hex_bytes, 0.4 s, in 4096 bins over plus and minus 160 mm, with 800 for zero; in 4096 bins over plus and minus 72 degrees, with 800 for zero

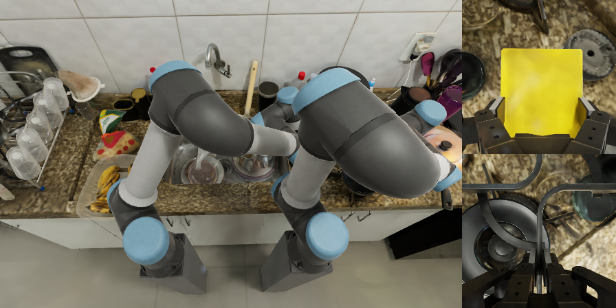R 536 847 492, -7 100 5, 62 0 79, 6. L 294 916 568, 35 91 -24, -55 0 -83, 65. Camera 998, 0 85 52, 100 0 0

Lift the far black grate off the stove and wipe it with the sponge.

8057FF801800800800FFB7EF7FE8628028047F9000
